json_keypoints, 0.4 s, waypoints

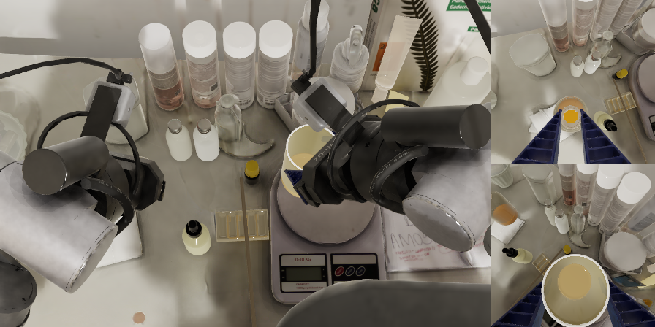R 404 -20 184, 41 47 -78, 74 -67 -1, 66. L 383 203 179, 55 -10 -83, -20 -98 -1, 26. Camera 114 51 865, 38 1 -93, 3 -100 0
{"right": {"points": [354.6, -76.2, 277.0, 372.3, 9.2, 184.0, 436.4, -48.6, 183.1]}, "left": {"points": [317.5, 215.1, 279.2, 378.4, 179.9, 179.3, 387.5, 225.2, 179.6]}}

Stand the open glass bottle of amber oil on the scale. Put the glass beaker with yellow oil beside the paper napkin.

{"right": {"points": [349.4, 38.7, 287.6, 379.1, 111.7, 194.3, 414.3, 83.3, 194.3]}, "left": {"points": [309.1, 323.5, 304.4, 373.4, 300.9, 205.1, 377.4, 320.5, 205.3]}}
